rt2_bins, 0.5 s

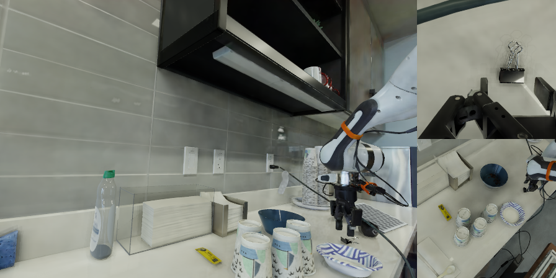R 476 -369 40, 0 0 -100, -76 65 0, 60. Camera 232 524 283, 76 -65 8, -65 -76 6

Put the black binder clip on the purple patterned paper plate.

0 127 128 117 128 128 128 83
